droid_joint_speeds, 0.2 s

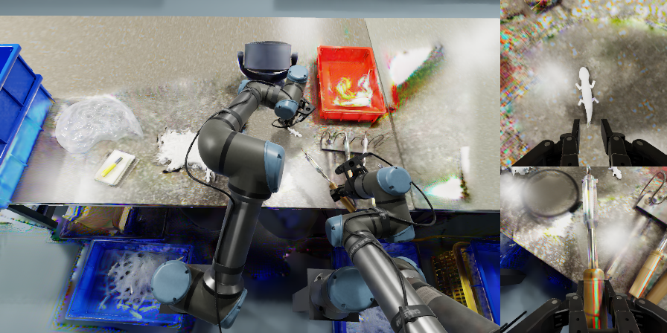R joints -76 -62 -149 -39 98 -19, 334 -269 874, 32 21 -92, 56 -83 0, 29. L joints -108 -139 -66 -64 91 -247, 699 -116 767, 0 0 -100, -75 66 0, 30. Camera -80 20 1813, 47 2 -88, 4 -100 -1

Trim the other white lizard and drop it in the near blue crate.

[0.00, 0.00, 0.00, 0.00, 0.00, 0.00, 1.00, 0.00, -0.05, -0.04, 0.09, 0.00, 0.00, 0.66]
